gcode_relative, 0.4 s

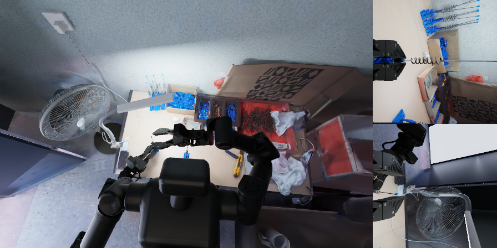R 261 151 286, 0 89 -45, 100 -3 -6, 43. L 267 183 69, 80 -49 -35, -52 -85 0, 8. Camera 37 -10 1157, 34 1 -94, 6 -100 1

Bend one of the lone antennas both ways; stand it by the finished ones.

T1 G91 G1 X-2.7 Y-21.8 Z14.9 A0.3 B-2.2 C0.1 S45.0
T2 G91 G1 X53.0 Y-12.5 Z-3.5 A-0.1 B0.0 C3.5 S0.0
